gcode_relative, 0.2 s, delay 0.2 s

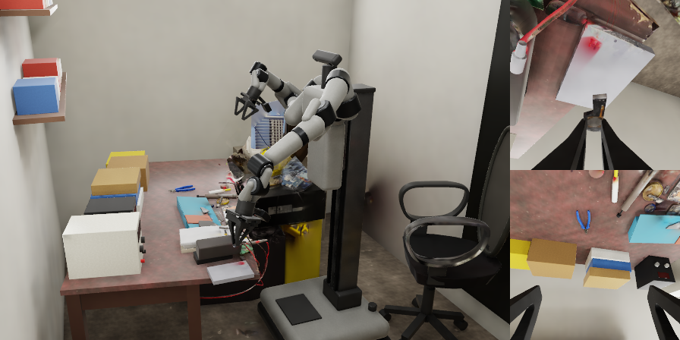R 274 -246 329, 56 1 -83, -3 100 -1, 89. L 519 432 101, 32 15 -94, -40 92 1, 12. Camera 925 1694 822, -33 -88 -34, -94 35 0

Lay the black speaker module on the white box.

T2 G91 G1 X2.4 Y1.0 Z-14.2 A0.1 B0.2 C0.5 S0.0
